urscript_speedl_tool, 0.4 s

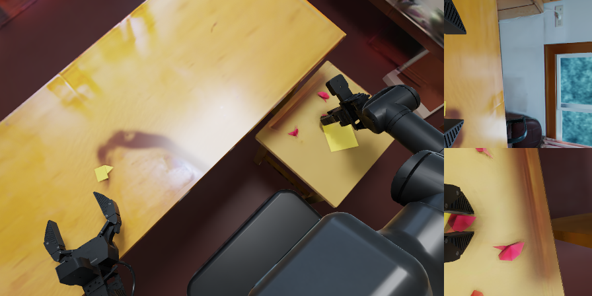R 375 1160 383, -15 97 21, 81 0 58, 25. L -342 791 57, -53 28 80, 83 1 55, 108. Camera 904, 0 97 23, 100 0 0

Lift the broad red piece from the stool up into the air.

speedl(in_tool([0.017, 0.001, -0.065, -0.01, 0.00, 0.00]), a=5) # right
rq_move(225) # right
speedl(in_tool([0.000, 0.000, 0.000, 0.00, 0.00, 0.00]), a=5) # left
rq_move(0) # left
